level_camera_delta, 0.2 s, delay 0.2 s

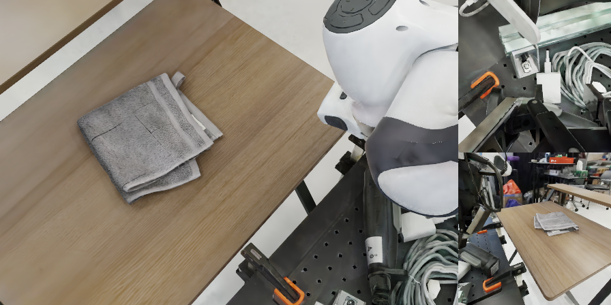R 261 654 293, 44 89 -12, 13 -20 -97, 48. Camera 781, 0 88 48, 100 0 0

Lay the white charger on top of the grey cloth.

R500499508504499504499
